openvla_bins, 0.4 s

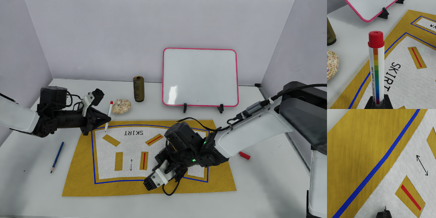R -23 200 696, -64 42 64, -56 -83 -1, 0. L -205 34 743, 75 1 66, 54 56 -63, 9. Camera 620, 4 -76 -65

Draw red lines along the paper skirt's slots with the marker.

128 127 128 128 127 129 0 126 134 133 126 127 128 0
